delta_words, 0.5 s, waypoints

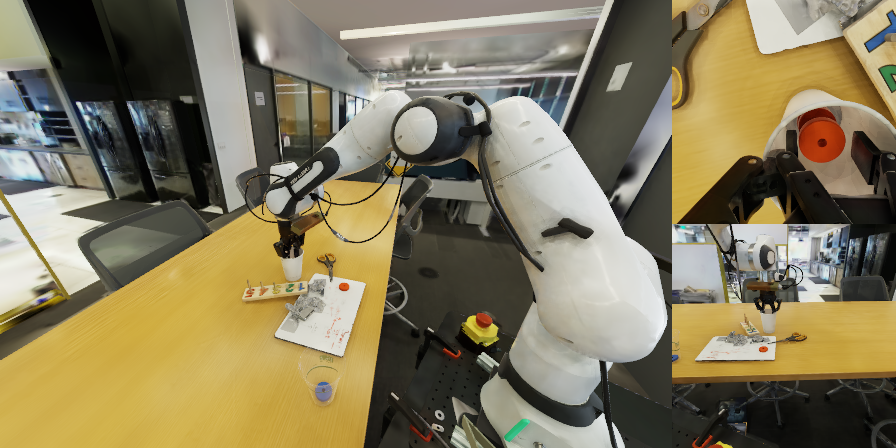R -159 482 722, 2 100 -1, -53 0 -85, 42. Camera 565, 0 43 90, 100 0 0

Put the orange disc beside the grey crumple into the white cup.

R right 0 tipaway 1 tipleft 1 close 1
